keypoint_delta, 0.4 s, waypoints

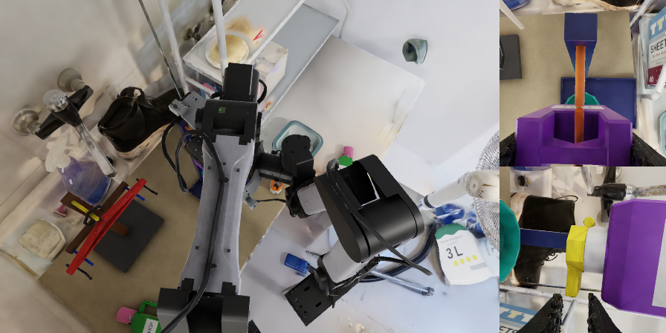R -58 694 323, -93 17 34, -17 -99 4, 19. L -91 595 300, -41 86 31, 63 1 78, 56. Camera 987, 0 92 39, 100 0 0

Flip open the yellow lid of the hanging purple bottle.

R491508502496492493503501504 L500500500472499468524500531
